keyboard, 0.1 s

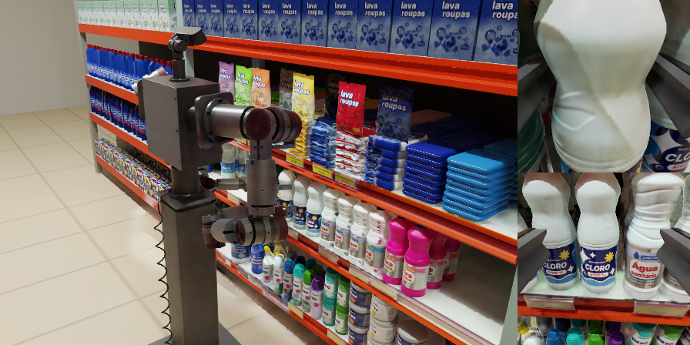R 107 701 1575, 75 14 65, 65 1 -76, 76. L 124 720 1833, 96 10 28, 28 0 -96, 65. Camera 892, 0 34 94, 100 0 0

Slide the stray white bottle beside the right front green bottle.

L> d1 x40
